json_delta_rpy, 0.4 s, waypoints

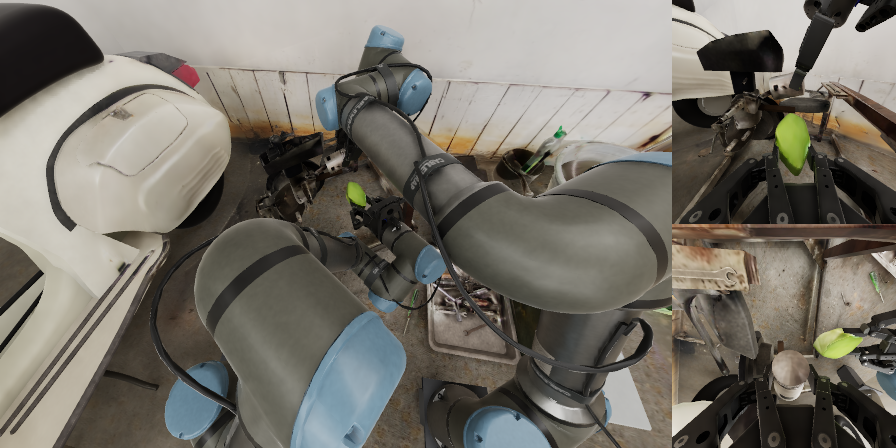R 633 71 434, -16 29 -94, -88 -47 1, 54. L 528 8 358, 78 55 -30, 59 -81 4, 42. Camera 101 -3 953, 49 11 -86, 13 -99 -5

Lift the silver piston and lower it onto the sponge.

{"right": {"position": {"x": -3.6, "y": 4.7, "z": 19.9}, "rotation": {"roll": -2.3, "pitch": -1.4, "yaw": 0.0}, "grip": 0.17}, "left": {"position": {"x": 0.0, "y": -0.1, "z": -0.1}, "rotation": {"roll": 0.0, "pitch": -0.1, "yaw": 0.0}, "grip": 0.02}}
